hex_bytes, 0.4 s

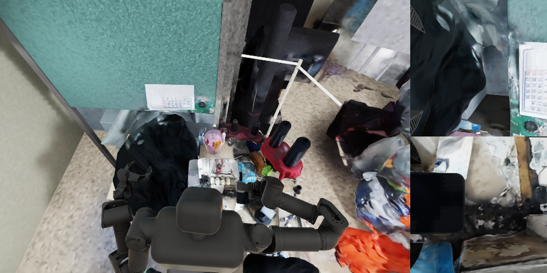R 264 1227 382, -20 98 2, 9 0 100, 94. L -335 1044 522, 30 26 92, 95 0 -31, 94. Camera 1232, 1 83 56, 100 -1 0

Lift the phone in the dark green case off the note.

7FE7FA82E800800800000800800800800800800000
